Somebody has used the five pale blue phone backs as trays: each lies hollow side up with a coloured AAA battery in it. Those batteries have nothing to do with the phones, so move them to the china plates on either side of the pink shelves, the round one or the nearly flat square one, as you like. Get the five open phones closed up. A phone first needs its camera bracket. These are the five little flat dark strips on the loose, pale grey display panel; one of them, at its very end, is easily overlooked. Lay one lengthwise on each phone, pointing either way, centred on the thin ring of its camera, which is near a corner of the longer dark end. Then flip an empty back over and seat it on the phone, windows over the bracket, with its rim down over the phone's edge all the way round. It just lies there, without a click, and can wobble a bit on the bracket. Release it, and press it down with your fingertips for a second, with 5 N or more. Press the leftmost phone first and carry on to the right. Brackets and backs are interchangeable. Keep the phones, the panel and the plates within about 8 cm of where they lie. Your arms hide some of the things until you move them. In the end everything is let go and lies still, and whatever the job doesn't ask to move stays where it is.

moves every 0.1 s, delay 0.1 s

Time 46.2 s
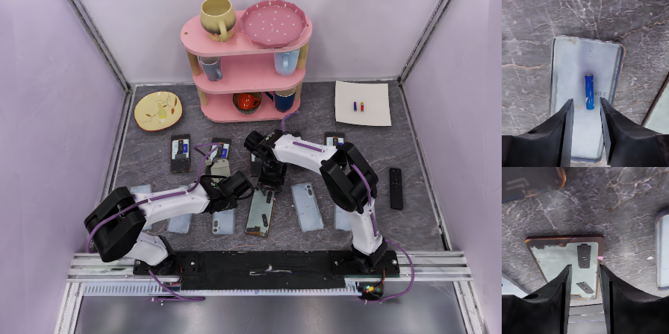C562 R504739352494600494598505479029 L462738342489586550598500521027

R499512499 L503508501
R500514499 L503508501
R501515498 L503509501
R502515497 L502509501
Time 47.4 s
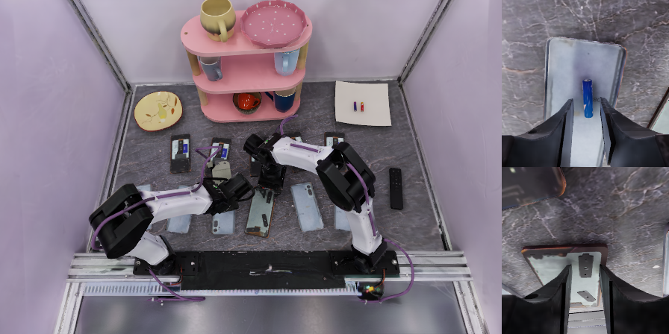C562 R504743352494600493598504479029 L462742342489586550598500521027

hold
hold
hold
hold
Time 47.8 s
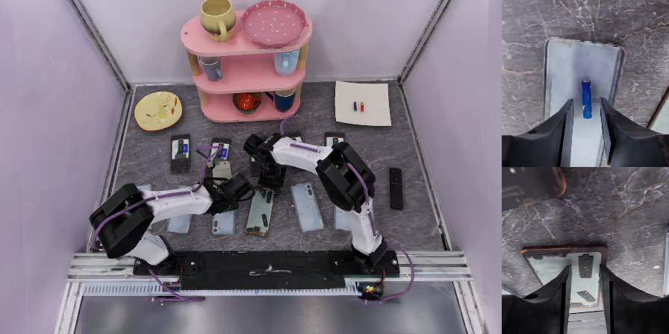C562 R504743352494600494598504479029 L462742343490586550598500521027

R501500501500501500471 L500500499499500499473
R501500501500501500471 L500500499499500499473
R502500500500501499483 L500500499500500500483
R502500500500500500487 L501500499500500500492
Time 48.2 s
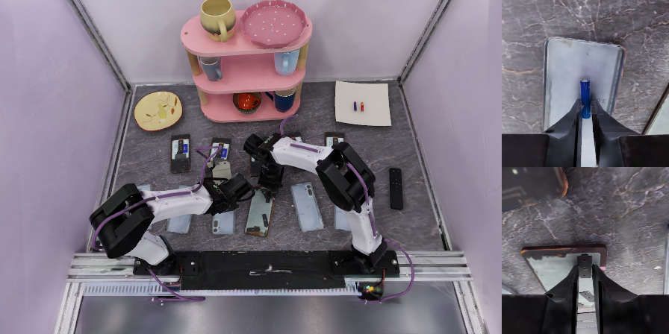C562 R503743352494600494598505479013 L462742342490586550598499521009

R502500500500500500488 L501500499500500500492
R502500500500500500488 L500500500500500500492
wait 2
R501493500 L500486500499499500492
R501486500 L501472501
R501475500 L497455511496498499492
R501463500 L494440521496498498492
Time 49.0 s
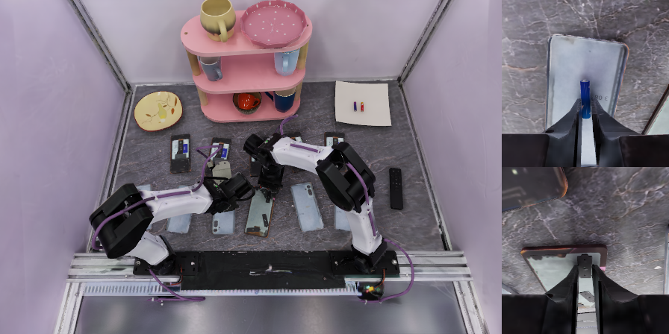C562 R504743352494600494598504479013 L463739342489587548598501521009

R499457501 L485447531496498498492
R497453503 L476463533495499500492
R498453502502499502490 L471478530493502502492
R499460500 L480486520494503502492
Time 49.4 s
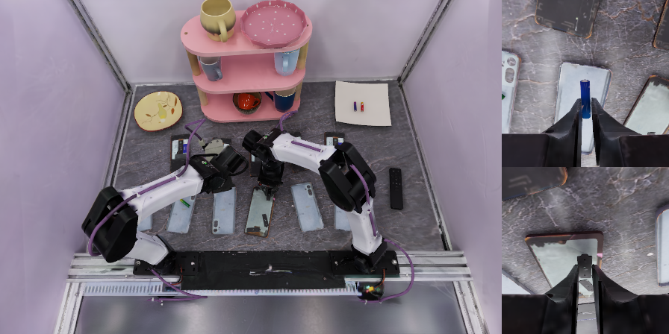C562 R504736352496600493598503479013 L458726353489589545596498527009

R501462501501498502490 L483487523496504501492
R502462501501497502490 L482488526497505500492
R502459503501495503490 L477487534498504500492
R501462503501496504490 L481487529
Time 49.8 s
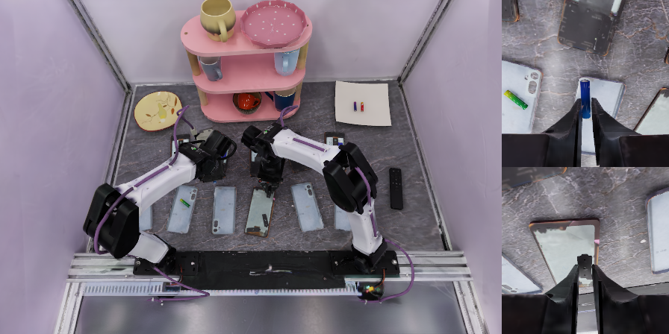C562 R504731353497600493598502479013 L451723361489590541596499527009

R507467505501495503490 L484487530500504499492
R513471509501495503490 L484486532500504499492
R518473514501495504490 L480484540501503498492
R514474513502496504490 L483486532
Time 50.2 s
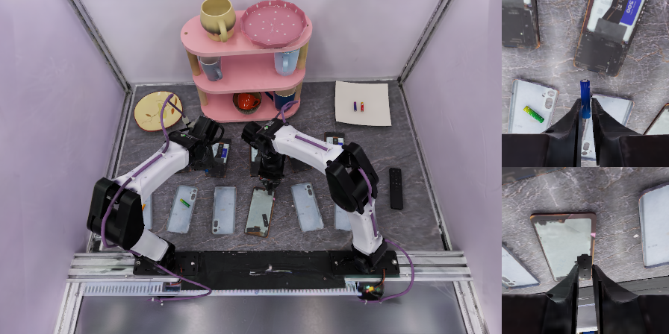C562 R506728354498600492598501483013 L445721370489591540596499527009

R514475514502496505490 L485486530502503499492
R513477513502495505490 L485486532502504499492
R516479515502495505490 L480484542502503499492
R513479513502496504490 L482486534502502499492
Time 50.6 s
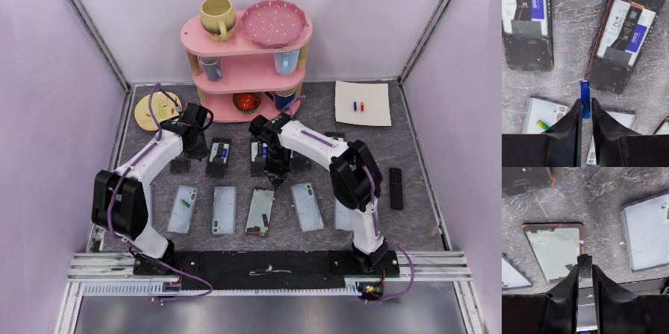C562 R511728358498600492599501485013 L439719379490591541596498526009

R512480513502496504490 L482487532502503500492
R511481514503495504490 L483488532502504500492
R513482518503495505490 L479486540503503499492
R511482516503496505490 L482488533503502499492
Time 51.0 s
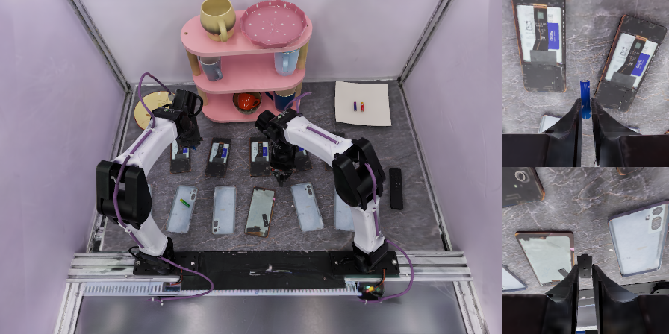C562 R515728361498600491599501487013 L434717389490590542597498526009

R506482519503496504490 L481490531502502500492
R499483521503495504490 L481490532502503500492
R496484525502494504490 L478490541503503500492
R499490520501495503490 L480492532503502500492
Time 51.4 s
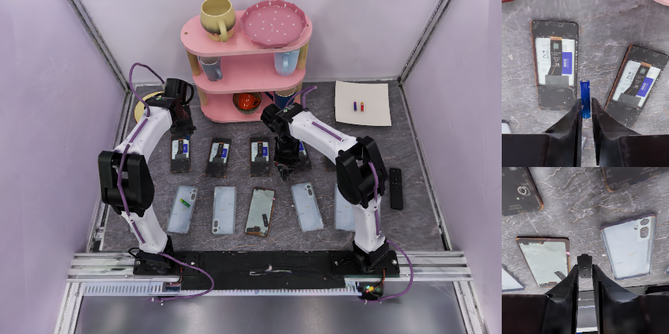C562 R515725366495600495599505490013 L428716399490590543597498525009

R498496516498496501490 L479494530502502500492
R493496513498496501490 L480494531502502500492
R486493517499496502490 L476492541504502500492
R489493513500496502490 L480494532503502500492
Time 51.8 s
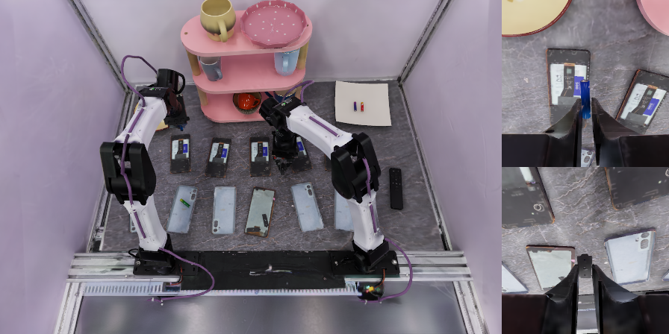C562 R514726372495600494600504492013 L421716409490589544597498525009

R488494509499496501490 L478497528503502500492
R487495507499496501490 L477498528502502500492
R482496510499496501490 L473498536503502500492
R485496506499496501490 L477498530503502500492
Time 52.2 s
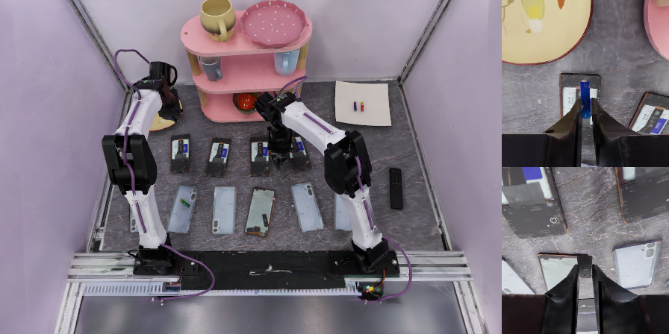C562 R510727376495600495600505493013 L415718418490588545597499525009

R485498504499495501490 L475502526503502500492
R486499503499495501490 L474504523502502500492
R483501506499495501490 L469503531504502500492
R486500505499495501490 L474502525504502500492
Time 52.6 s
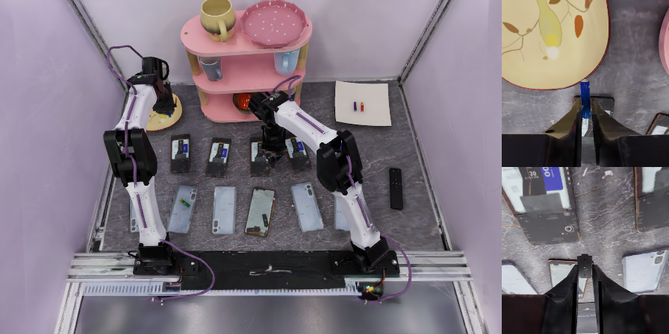C562 R506729378495600494600505495013 L407721426489588547597499525009

R489504502499495501490 L472506521503502500492
R493507499499495501490 L472508520503502500492
R493510501499494502490 L469509527505502501492
R493509501499495502490 L474507521504502500492
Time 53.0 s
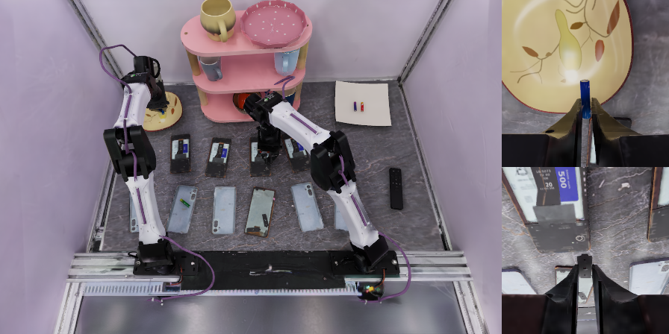C562 R503732379495600494600504497013 L398726432488587547597499525009

R494513500499495501490 L477511515503502500492
R495513499499495502490 L483510513504502500492
R496512499500495502490 L486509515505503501492
R496509499500496502490 L490504515505502501492
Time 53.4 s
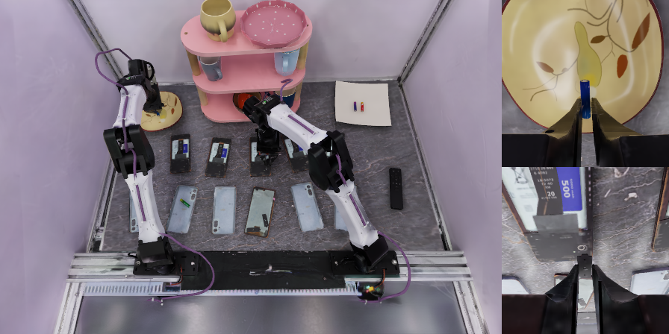C562 R503737379496600493600504500013 L393732433488588546597500525009

R495506500500496502490 L492506513505502500492
R495503501501497503490 L494505511505501500492
R495504500500497502490 L494503511506501500492
R496504499500497502490 L494504509505501500492
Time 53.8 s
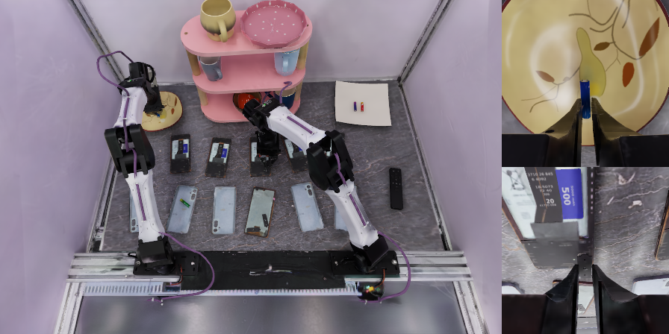C562 R503739379496600493600504500013 L392736435488588546597500524009

R496502500500497502490 L495504508504501500492
R496503500500497502490 L494502509505501500492
R496502499500497502490 L495502508505501500492
R496502499500497502490 L495504506504501499492
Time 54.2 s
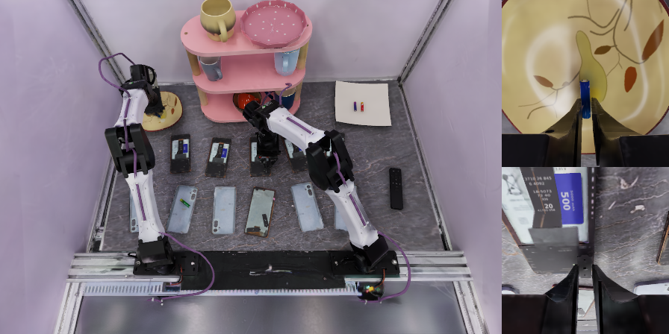C562 R503740379496600493600504500013 L392739435488588547597501524009

R497501499499497502490 L495501506504500499492
R497500499499497502490 L495497509505500500492
R496499499499497502490 L495496508504500500492
R496499499499497502490 L495496507504500500492
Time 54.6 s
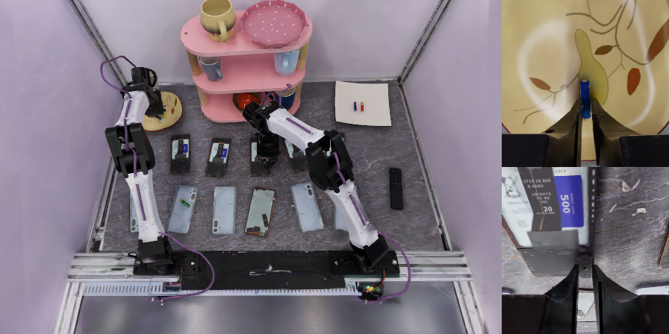C562 R503741379496600493600504501013 L392741435488588547597500524009

R496499499499497502490 L495496507504500500492
R496499499499497502490 L495496507504500500492
R496499499 L495496506503500500492
R496498499 L495496506503500500492
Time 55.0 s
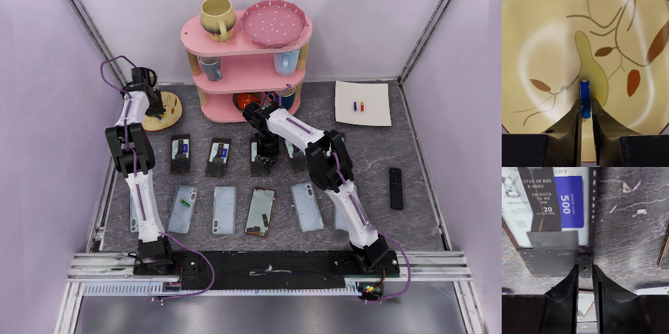C562 R503742379496600493600504502013 L392741435488587548597500524009

R496497500 L495496505
R496497500 L496496505
R497497501 L498497504
R498497501 L500497503
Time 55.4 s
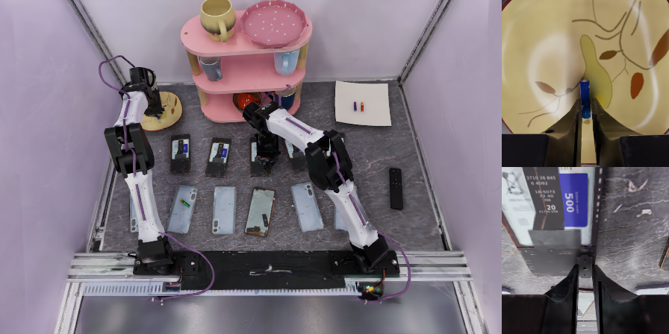C562 R502741379495600492600506503013 L390740436488586549597500524009

R499498501 L501498502
L501498502
L501498502
L501498501
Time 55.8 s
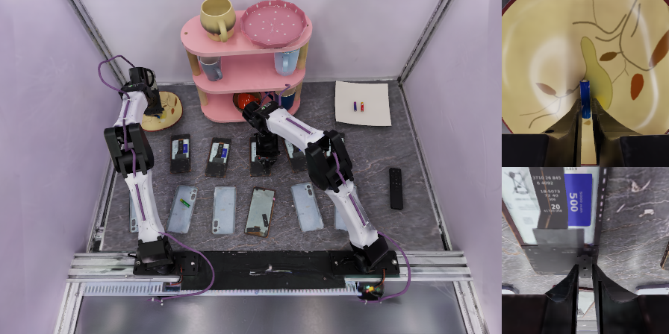C562 R502741379494600492600506503013 L390740437488586549597500524009

hold
hold
hold
R501499500500501499514 L501500499500500500514
R501499500501500499510 L501500499500500500509
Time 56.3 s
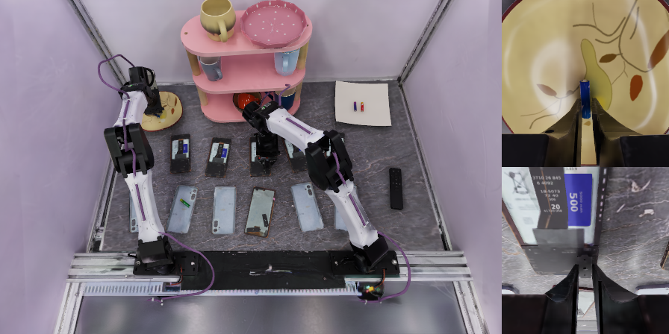C562 R502741379494600492600506503013 L390740437488586550597500524010

R501499501501500499509 L501500499500500500507
R501500500
hold
hold
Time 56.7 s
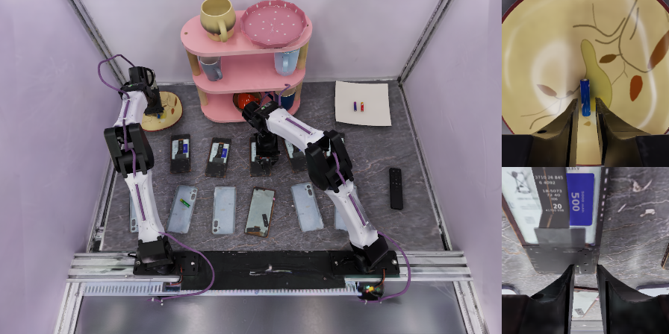C562 R502741379494600493600506504023 L390740437488586550597499524018

hold
R501493501 L501487499499499499500
R501485501 L500471500500497499500
R500474501 L513457492499492498500
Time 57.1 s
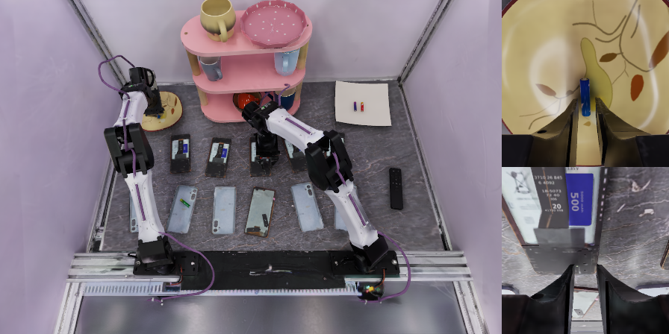C562 R502740379494600493600506504023 L390738437488586549597500524018

R501466500499499500500 L526451483498487497500
R500470492498498499500 L534460469495485496500
R500477483497498498500 L539458465495486497500
R499486476496497497500 L537458464497487498500
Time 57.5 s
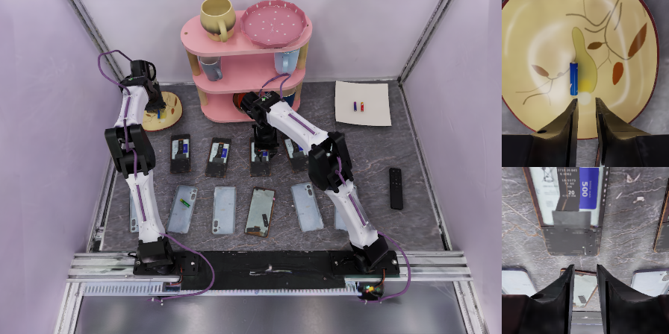C562 R500730380493600496600507505023 L399730432488588546595497532018

R499490480497498497500 L521467474499489499500
R498489480498499499500 L516474471498488500500
R498487480499500500500 L516478468498488500500
R498486477500500500500 L522478461496488500500
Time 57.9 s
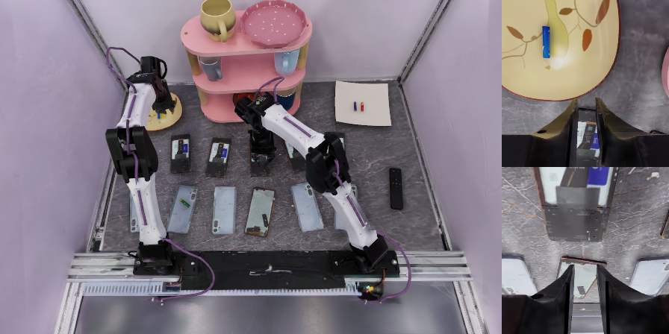C562 R499731374497600491600504508023 L407724424486589543592496539018

R497483482 L517477471498490500500
R495482482502500502500 L519473472500491501500
R495483482503500503500 L517476468500490501500
R496486478502501502500 L518481457498489501500
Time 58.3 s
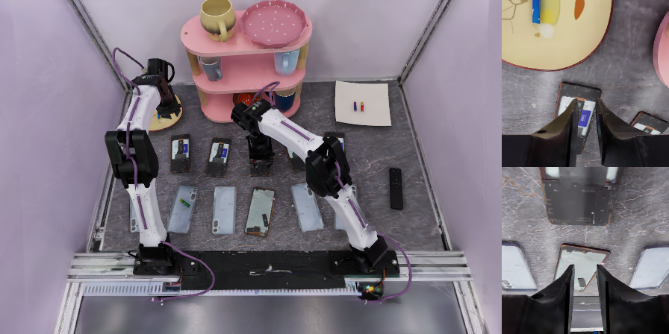C562 R498729368498599490599503510023 L415720415485591540589496544018

R496488484503501502500 L513481468500491501500
R494488485503501503500 L513480468500490502500
R495489484503501503500 L511483466500490502500
R497490480503501503500 L512487456499489503500
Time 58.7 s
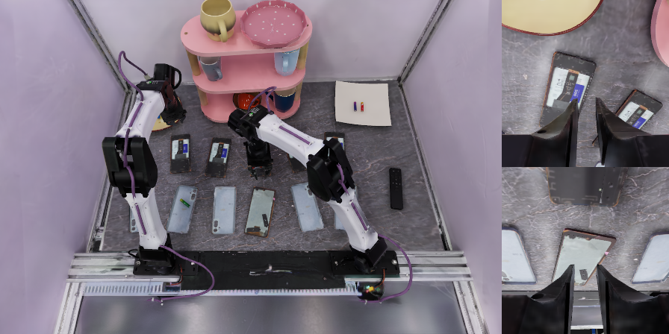C562 R496728361499599489599502511023 L421717406483591538587496550018

R496489485503501503500 L509488465499491502500
R495489485504501503500 L508486465500490503500
R496490485504501503500 L506488464501490503500
R499493479503501503500 L507493453499489503500
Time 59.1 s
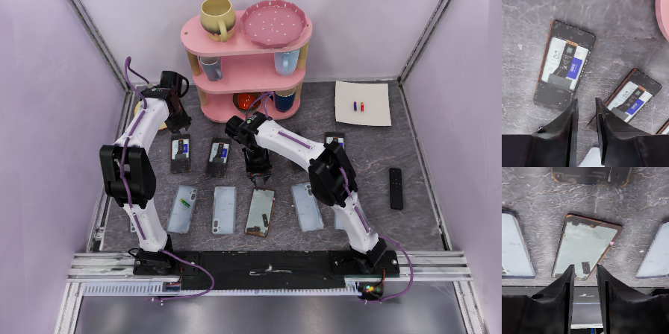C562 R495728356499600490599502512023 L426716395481591536584496555018

R499492484502501503500 L505492465500491503500
R498491485503501504506 L503491466501491503511
R497492485503501504506 L500495463501490504511
R500495479502501503500 L500500452499489504508
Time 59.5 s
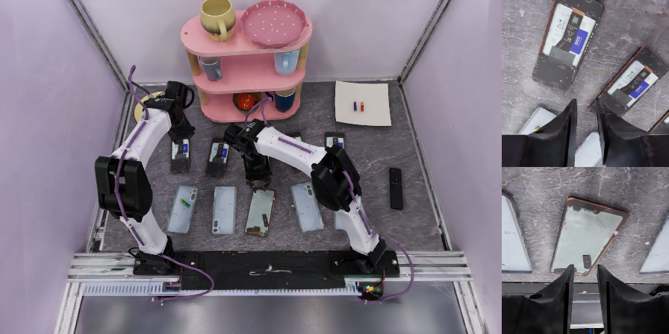C562 R495728350499600490599502513028 L429715384479592534581497559028

R499494483502501503500 L500496465501491504500
R499494483502501503500 L498496467502490504500
R500495483503501503500 L495501463501490505500
R502497479502501503500 L495507453500489505500
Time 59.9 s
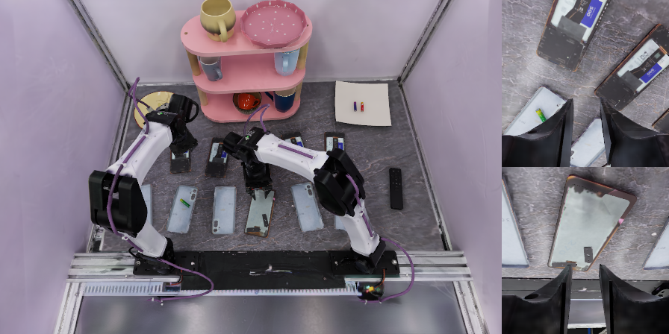C562 R496728344500600490599502515028 L432716372476591533577497563028

R501496484502500503500 L495502466501491505500
R501497485503501504500 L493502468502491505500
R502498485503501504500 L490506466502490506500
R505501479502501503500 L489513455501489506500
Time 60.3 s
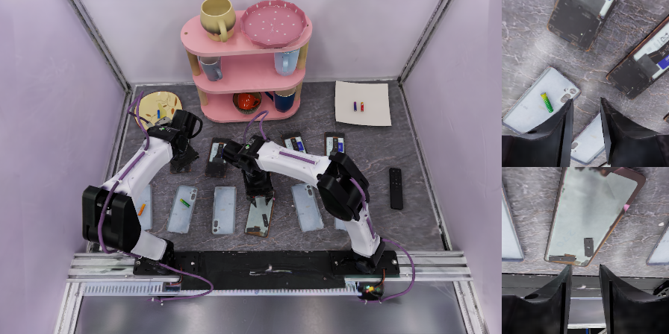C562 R497729338500600491599502516028 L433719361473591532574498567028

R501498485502500503500 L490507467502491506500
R500502488502500503500 L488507471503490506500
R501506491502500503500 L486511470503490506500
R504510488502500502500 L484518462502490507500
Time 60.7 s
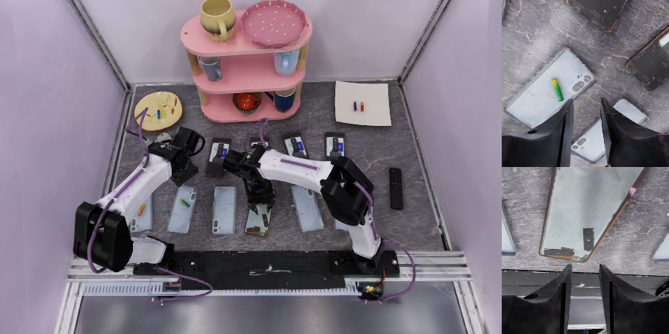C562 R497731333500600491598502518028 L432723351470590532570498571028

R503507490502500503500 L486512471502491506500
R500506496502500504500 L488511482504490506500
R498506501503501504500 L488513489503490507500
R499507502502501504500 L488517488502491507500
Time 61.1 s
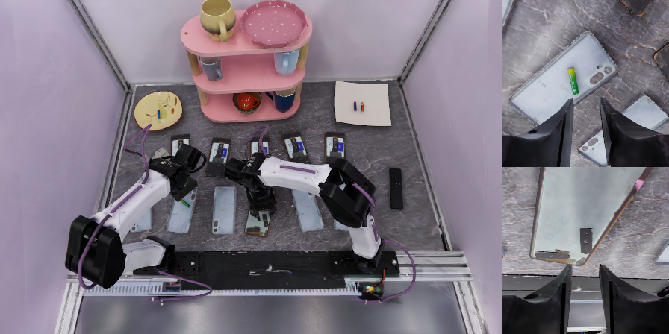C562 R498735330500600491598502519028 L431728342467589531566498575028

R500507502502501503500 L488514491503492507500
R500504501 L490507496504493506500
R500503501 L491505499504494505500
R501504501 L491504501503495505500
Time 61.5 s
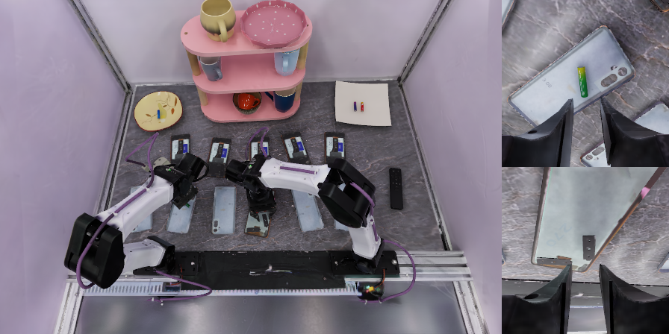C562 R497737330499600492598503519028 L431732340464588530562498578028

R502505500 L491506500502496505500
R503506500 L491507499501496506500
R503505500 L491507499501496506500
R503505500 L490507498500497506500
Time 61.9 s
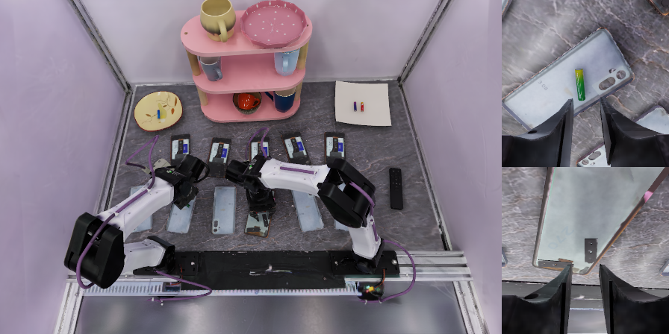C562 R497738330498600492598504519028 L431734340464588531560497580028

R503506500 L490507498500497506500
R503505500 L490505498500498506500
R504505499 L490503498500498506500
R504504499 L490501498500498506500
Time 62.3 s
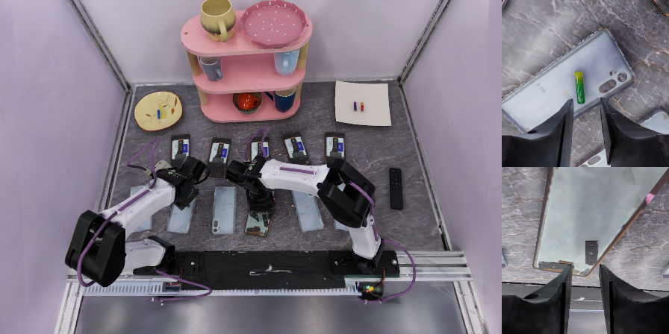C562 R497738331497600492598504519028 L431736341464588531560496580028

R504504499 L490500497499498507500
R504503499 L490500497499498507500
R503503499 L490500497499498507500
R503502500 L491500497499498506500
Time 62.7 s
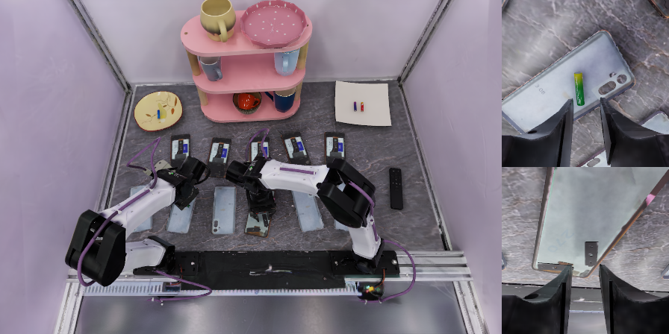C562 R498739330498600492598504519028 L430736341462587532560496580028

L494500497499498504500
L496500497
R500498501 L498500497
R500498501 L499499498
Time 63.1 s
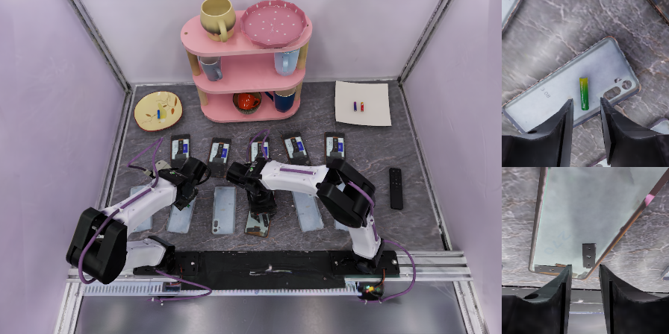C562 R498740330498600492598503519028 L429736340459586531558499581028

R500498500
R500498500
R500498500 L501499501
R500498500 L502499502
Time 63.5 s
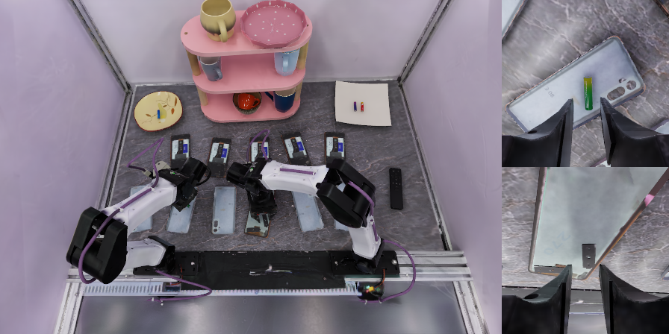C562 R498740330498600492598503519028 L428736340458586530558500581028

R500498501 L502499502
L502499502
L502499502
L502499502
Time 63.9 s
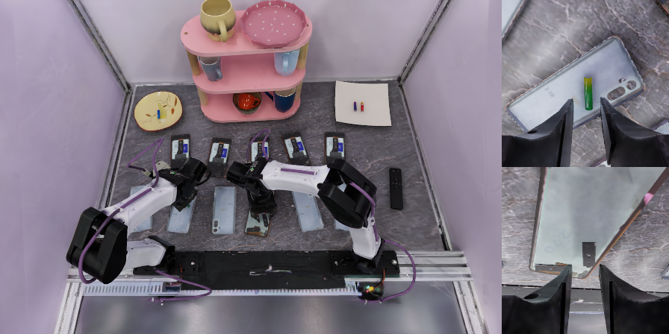C562 R498739330498600493598504519028 L428736340458586530558500581028

L502499502
L502499502
L501499501
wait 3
R502502501 L502504500
R505505502499499500500 L503507499
R505508502 L503511499
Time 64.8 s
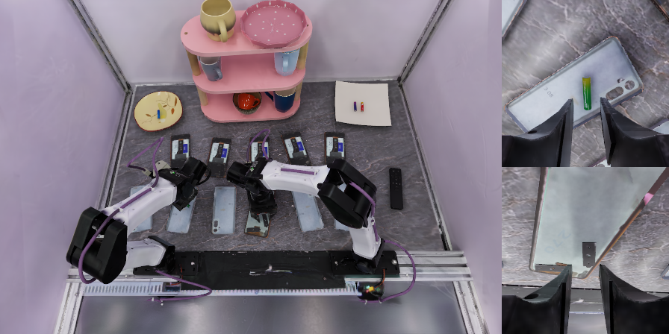C562 R498739330498600493598504519028 L429736340458586530558500581028

R504510502 L502515498
R501508503 L500515497
R500506503 L499514495
R500505502 L499512496
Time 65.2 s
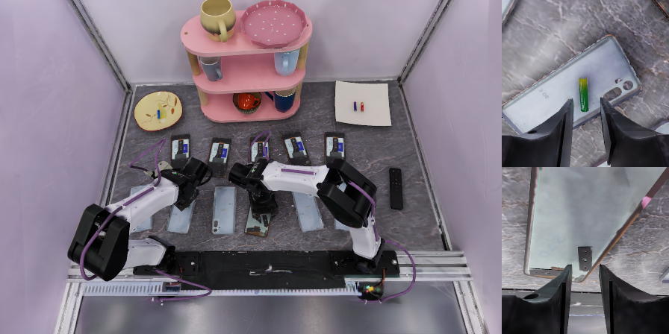C562 R499741330497600493598504519028 L429738341459586531559499581028

R501505502 L499512495
R502504501 L498513495
R502506501 L498513494
R502507501 L498512495
